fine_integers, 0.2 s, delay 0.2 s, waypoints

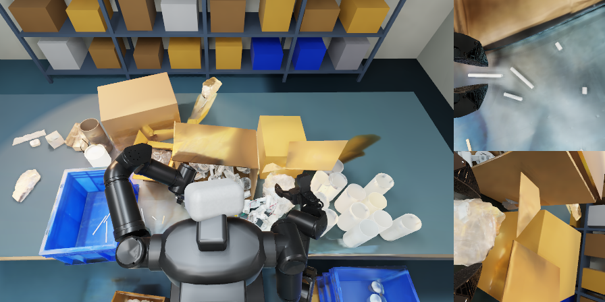R 385 -342 216, 81 19 -56, 26 -96 5, 92. L 386 175 25, 8 17 -98, -90 44 0, 25. Camera -189 -20 1315, 56 -3 -82, -3 -100 2
38461,-34235,21613,-26789,-3867,-14278,9240,38584,17533,2484,-15831,25265,1484,2493

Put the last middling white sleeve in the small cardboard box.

38461,-34235,21613,-26789,-3867,-14278,9240,38551,17524,1661,-15849,25243,1472,2638
